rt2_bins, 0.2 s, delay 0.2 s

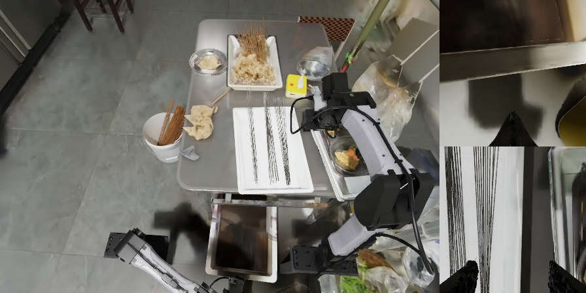R 410 -261 201, 40 4 -92, 10 -99 0, 54. L -103 -65 -364, 50 -33 -80, -23 -94 24, 0. Camera -89 24 865, 51 4 -86, 7 -100 0

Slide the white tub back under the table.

0 128 128 128 128 128 128 109 128 128 128 128 128 128 255
